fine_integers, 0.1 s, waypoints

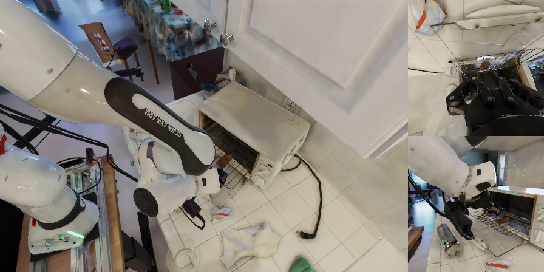R 512 -50 120, 69 40 -60, -39 91 15, 40. Camera 327 -380 755, 23 57 -79, 93 -37 0
51244,-5043,12049,-3662,22165,3901,4045

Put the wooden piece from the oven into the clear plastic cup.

50945,-4710,10449,-3790,21974,3595,4039
